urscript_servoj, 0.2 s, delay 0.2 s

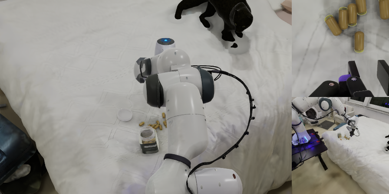R joints -19 62 -2 -72 3 133 -6, 693 -261 62, 0 1 -100, 28 96 1, 27. Camera -607 420 1454, 67 -31 -68, -42 -91 0
servoj([-0.3368, 1.0756, -0.0397, -1.2520, 0.0505, 2.3133, -0.1111])
rq_move(177)

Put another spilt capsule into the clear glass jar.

servoj([-0.3362, 1.0935, -0.0395, -1.3136, 0.0508, 2.4009, -0.1219])
rq_move(178)
